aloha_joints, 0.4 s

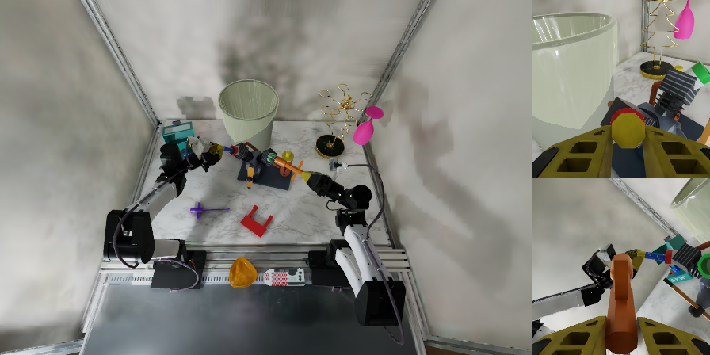R joints 1 42 19 40 -60 64, 225 -156 306, 48 87 14, 61 -22 -76, 18. L joints -2 76 40 28 49 9, 365 151 260, 60 -80 -9, -80 -60 -4, 18. Camera -172 -11 952, 51 -2 -86, 0 -100 2
[-0.042, 1.333, 0.698, 0.486, 0.852, 0.162, 0.19, 0.024, 0.726, 0.325, 0.692, -1.052, 1.120, 0.19]

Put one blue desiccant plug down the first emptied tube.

[-0.063, 1.434, 0.635, 0.751, 0.847, 0.065, 0.00, 0.024, 0.726, 0.325, 0.692, -1.052, 1.120, 0.00]
